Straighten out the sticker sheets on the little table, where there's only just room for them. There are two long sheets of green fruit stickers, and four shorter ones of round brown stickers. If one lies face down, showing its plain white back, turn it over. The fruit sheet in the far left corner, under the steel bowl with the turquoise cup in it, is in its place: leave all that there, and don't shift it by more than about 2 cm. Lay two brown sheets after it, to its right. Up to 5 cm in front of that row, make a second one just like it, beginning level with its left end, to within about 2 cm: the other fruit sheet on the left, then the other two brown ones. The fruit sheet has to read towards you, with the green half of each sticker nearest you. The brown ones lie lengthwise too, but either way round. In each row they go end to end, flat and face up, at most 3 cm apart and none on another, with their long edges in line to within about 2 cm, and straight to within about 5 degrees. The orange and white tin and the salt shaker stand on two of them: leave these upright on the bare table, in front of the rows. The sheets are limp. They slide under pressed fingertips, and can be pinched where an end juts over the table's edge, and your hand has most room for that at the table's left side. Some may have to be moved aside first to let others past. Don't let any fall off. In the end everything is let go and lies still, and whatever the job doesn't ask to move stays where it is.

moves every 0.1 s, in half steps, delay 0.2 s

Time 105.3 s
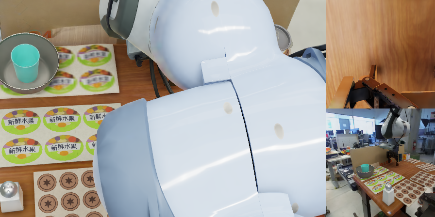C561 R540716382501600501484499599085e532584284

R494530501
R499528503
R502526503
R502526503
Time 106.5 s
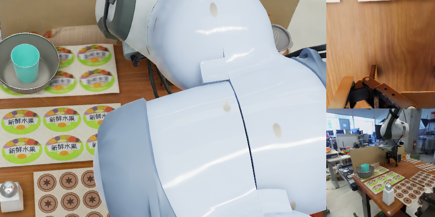C561 R539718382501600500483500599085e532586284

R503520496
R503520496
R503520496
R503520496
R503498496
R503476496
R503464485
R505450472
R506438446499500503500
R510424419
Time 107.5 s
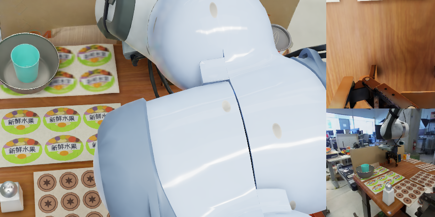C561 R539717382502600500483501599085e532585284

R508422408499498503500
R510424394
R509432385503494501500
R511440377504492503500
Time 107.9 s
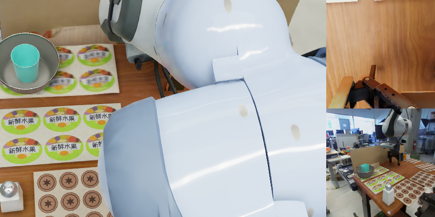C561 R541713376501600498484503599085e533580281

R512448370504492503500
R513454367504492503500
R513456367505492502500
R512460365505492502500
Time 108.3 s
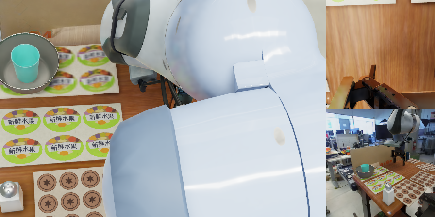C561 R542710362502600497482503598085e533569274

R512462365505492504500
R512464365505492504500
R513472367505492504500
R512478370505492504500
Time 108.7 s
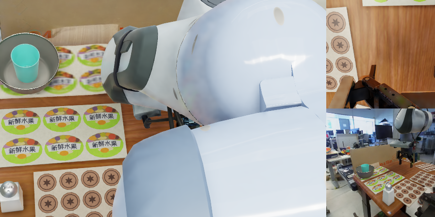C561 R544709349502600497481503598085e535562267

R511484372505494504500
R505480403506494503500
R504486413507494505500
R501490424506494506500
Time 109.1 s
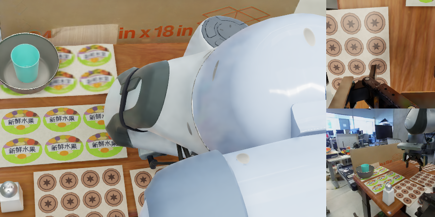C561 R546711334502600497479504598085e537557262

R500494427506496506500
R500494434506496506500
R499492441506498506500
R500486454506498506500
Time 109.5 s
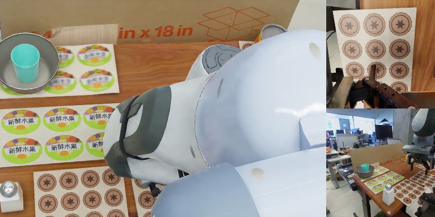C561 R547713326503600497477504597085e537556260

R499484462506498506500
R499486466506498506500
R499488466506498506500
R502490467506498506500
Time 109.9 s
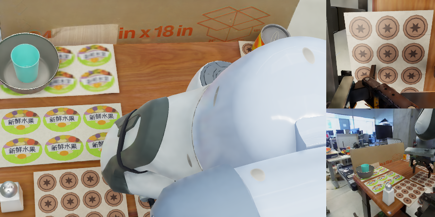C561 R547715322503600497477504597085e537556260

R502492467506498506500
R504492470506498506500
R506490474506498503500
R506488478505500502500
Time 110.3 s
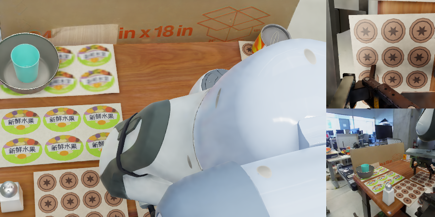C561 R546717320502600497476504597085e538556261

R506486478
R504486479
R505486481
R505484481
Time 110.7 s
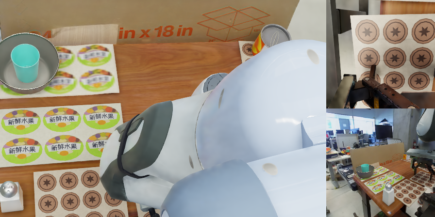C561 R547717319501600497476503597085e538556261

R503484480
R498484485
R497484490
R498486497
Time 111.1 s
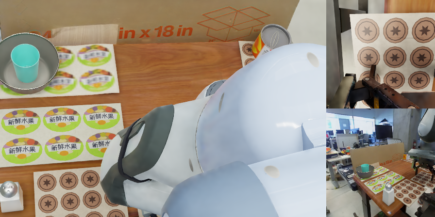C561 R548717317501600498477502597085e539556260

R500492500
R503498501
hold
R503504501
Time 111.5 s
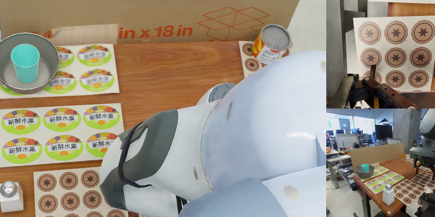C561 R547715316500600500476500597085e539554258

R501504502
R501504502
R499504503
R499504503
R501504502
R501504502
R501504502
R506514494
R511524487
R510526492
R506524499
R505522504502502499500
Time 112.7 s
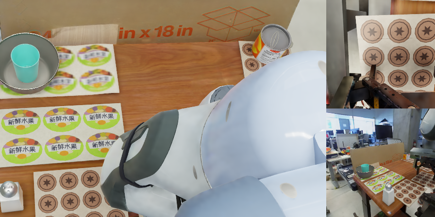C561 R548717314501600498476502597085e539554259

R503522505
R504526500498502497500
R505532497496502497500
R505530502495504496500
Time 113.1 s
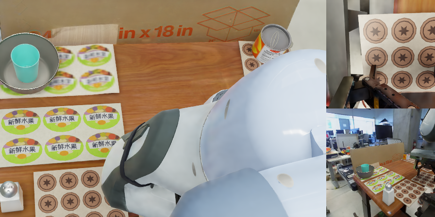C561 R548717314500600498477502597085e539555259

R503530505495506496500
R502530512495508496500
R501530518495508496500
R502530520495508496500
R502530520495510496500
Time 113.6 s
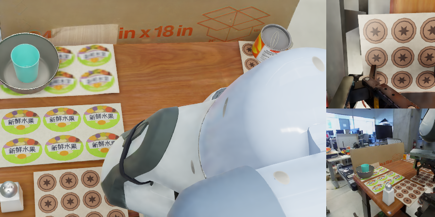C561 R548717316501600499478501598085e539555260

R502530520494510497500
R502528520493510495500
R502528520493510495500
R503528521493510495500
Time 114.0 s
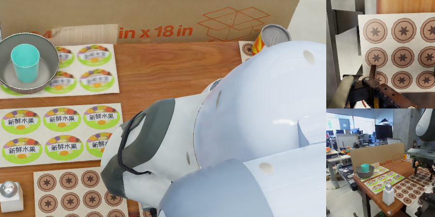C561 R548717320501600499481501598085e538556261

R505530520494508494500
R505530520494508494500
R505530520494508494500
R505530520493508495500
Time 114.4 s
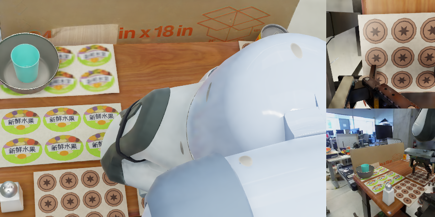C561 R548717324501600499484501599085e537558262

R506530519493506495500
R507530517493506495500
R507530512494504494500
R507530508494504494500
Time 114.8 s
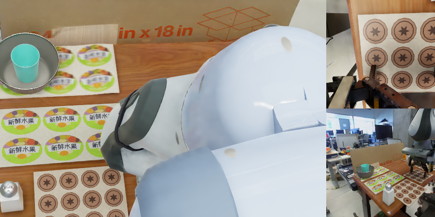C561 R548717328501600499487501599085e536559264

R506530506493504495500
R505530502493504495500
R505530497493502495500
R504526491496502497500
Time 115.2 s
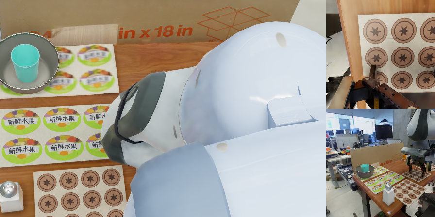C561 R548717331501600499488501599085e535560265

R500524484498500501500
R500524484
R502524483
R502524483
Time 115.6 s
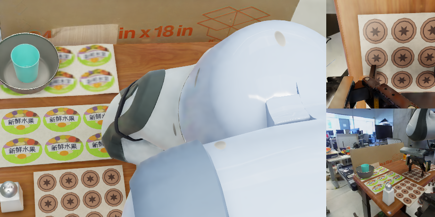C561 R548717331501600499488501599085e535560265

R502524483
R502524483
R502524483
R502524483
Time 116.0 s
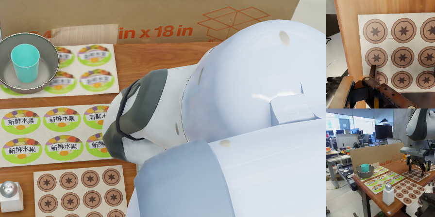C561 R547717331501600499488501599085e535560265

R502524483
R502524483
R502524483
R502524483
R502524483
R502524483
R501522490
R502520495
R502522503495500498500
R504524511
R505526520494502497500
R508528523494502497500
R510528526493502495500
R510528531493502495500
R509528532493504495500
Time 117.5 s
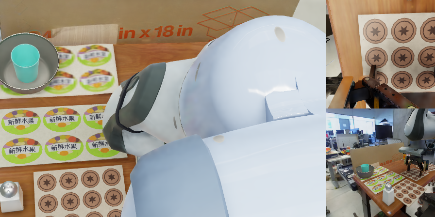C561 R547717335500600499488501599085e535561266

R510528534494504494500
R508528535494502494500
R508528535494502494500
R507528533494502494500
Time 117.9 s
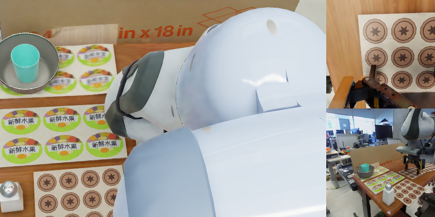C561 R547717340501600499489501599085e534563268

R507528533494502494500
R507528533493502495500
R508528535493500495500
R506528536493500495500
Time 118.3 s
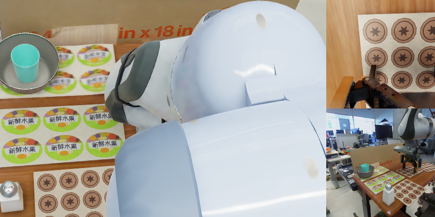C561 R547717346501600499488501599085e533566270

R506528536495500496500
R504530537495500496500
R503530535495500496500
R503528535494500497500
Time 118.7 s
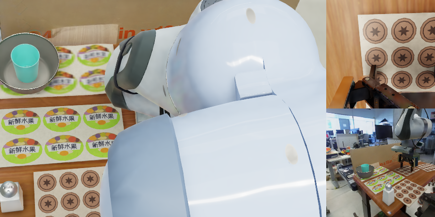C561 R547717352502600499487501599085e533568272

R502528536494502497500
R502530536494502497500
R500530537495500496500
R499530535495500496500
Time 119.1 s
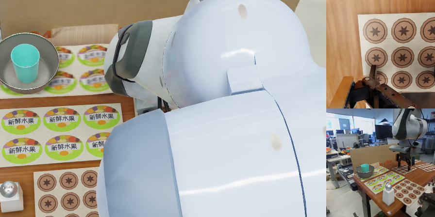C561 R546717357502600499486501599085e532571275

R499530535495500496500
R499530535494502497500
R499530535494502497500
R499530535494502497500
